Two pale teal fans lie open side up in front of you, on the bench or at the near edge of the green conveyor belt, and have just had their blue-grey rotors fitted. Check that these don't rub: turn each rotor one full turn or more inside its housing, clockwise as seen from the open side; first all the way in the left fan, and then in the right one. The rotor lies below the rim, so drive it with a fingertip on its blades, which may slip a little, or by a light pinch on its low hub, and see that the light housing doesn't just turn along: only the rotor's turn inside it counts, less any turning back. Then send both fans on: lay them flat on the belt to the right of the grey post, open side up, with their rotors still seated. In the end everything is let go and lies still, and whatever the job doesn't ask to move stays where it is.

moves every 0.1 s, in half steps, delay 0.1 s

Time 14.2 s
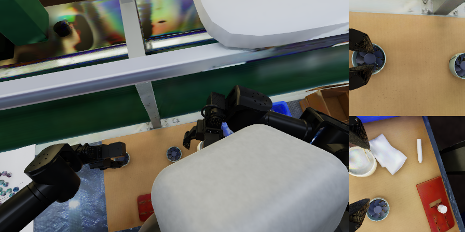C571 R524686277499595468400500503093e608632278 L446706272529596501502501400022e395605203

R447512500520446500500e426480559 L494506497499576506500
R442516503524436504500 L494506499501576506500
R436518504527426509500 L496506501501576504500
R436522504524428513500 L496506501501576504500e522548535
R440524505524430515500e430458546 L495506503503576505500e525548539
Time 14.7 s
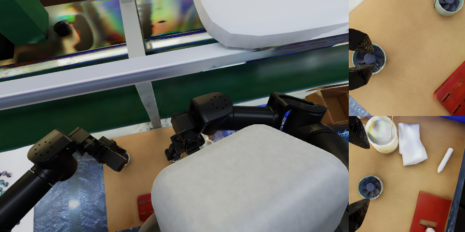C571 R509690277504599491416498445093e589628290 L445706271519597484434500425022e398612210

R456524508518442512500e447450543 L497506504504572503500
R470520511517450509500 L497504504504570503500
R484520509511468506500 L499504504504552503500
R491516502505482505500 L499504506502532502500
R497510504502492502500e495476515 L498500502500514500511
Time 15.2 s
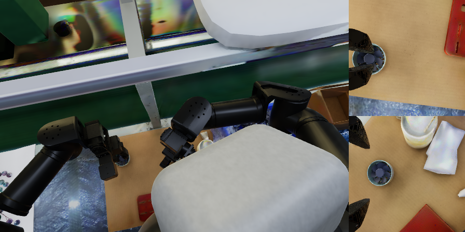C571 R501695278496600502443500418093e579622296 L445706271507598480405500469022e402619219

Re495472517 L498496502500504500511
R503498505 L498488500500500502509
R500500500 L498480500
L500488502
L498496502
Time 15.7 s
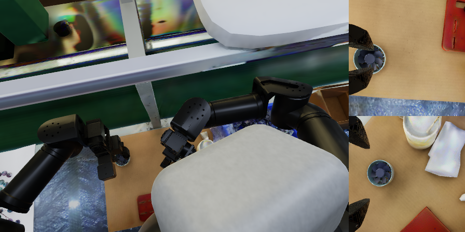C571 R501696278496600502444500417093e579619298 L445704271506598479404500471032e402619220

hold
hold
R502508500500500500460 L498498502500492500540
R504516503500500500460 L498496500500482500540
R504524501500500500460 L503494496500464498540
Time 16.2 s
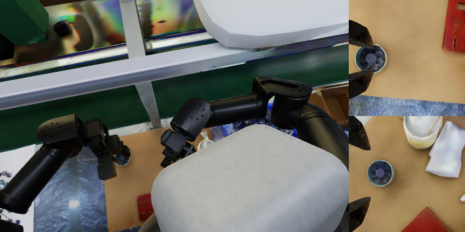C571 R500697279496600503444500417070e578620298 L445703272507598480406499465060e401617217

R504528501500500500463 L505492493500448498533
R504528499498500498477 L505490487500434500522
R502526498498500498487 L507488483502426502512
R500524498500500500495 L506490481500424502500
R503520496 L508492481500426500500
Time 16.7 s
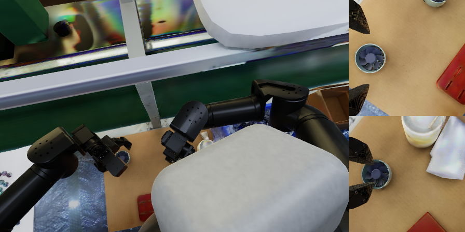C571 R501703279496600503444500417034e578621297 L447701270517598489444500417093e397610207

R503516496498500500495 L507494485498426500500
R502516498498500500495 L509494485498426498500
R500512500500500500489 L506496491499426494500
R501508496500500500491 L504498491500426492500e503498472
R501504496498512498493 L498498498502426490500e506504467
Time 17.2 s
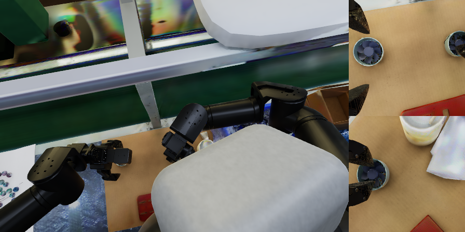C571 R501706279496600502444499417024e579623295 L448700268524597503512500401093e395604199

R502504498499524496500 L504500501505426487500
R502504498495548493500 L497500504507436487500
R502504498489570492500 L497500506507444487500
R505504495487578493500 L493502505508446489500
R505504495487580493500 L497502507510448490500
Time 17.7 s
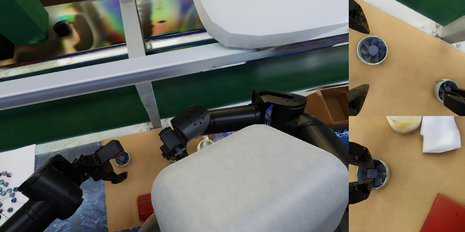C571 R500706279501600497412500453023e582629291 L448701269528593524564501423093e403612185

R505504493485582495500 L497502506512442488500
R505504493484582499500 L496504509517434487500
R505504493484582501500e531528465 L497506506519430485500
R505504493484582501500e527524466 L497506506521426488500
R505504493485580503500 L495504505522424492500e687554427
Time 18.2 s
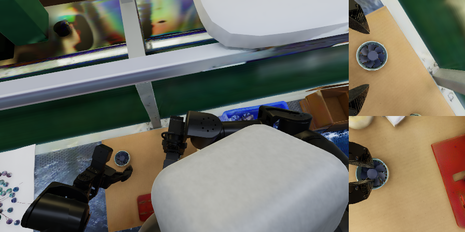C571 R501706279495599485404499527023e589638280 L446702272514585551596501472093e431628165

R503504493487580506500 L499504504522426494500
R503504493486582508500 L506504499515438495500
R503504493488582510500 L511506498511450496500
R503504494490578512500 L508502501509468498500
R503504493492576513500e505532432 L509504498503480496500e518494493
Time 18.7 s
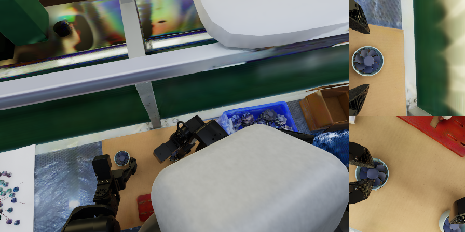C571 R501706279475596486448499585023e593646267 L445702273486577563598500521093e464634155

R503504493494556509500e498524445 L501502496500490500500e479494494
R501504492495534505500
R501500492496516501510 L500504498
R503496493498504500510
R503488494500500500508 Le460492495
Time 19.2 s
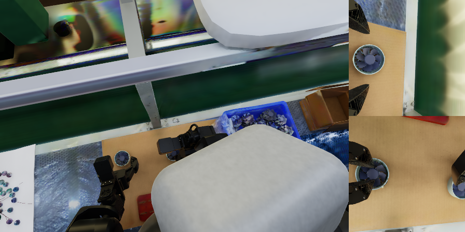C571 R501706278467594492475500597029e593650259 L445702273484577562597500526093e464633154

R502480500 Le452490495
R500486502501480496500e499494518 L496502497
R500496502501460492500e501484537
R505502507508432489500
R505500507511406486500 Le458490496
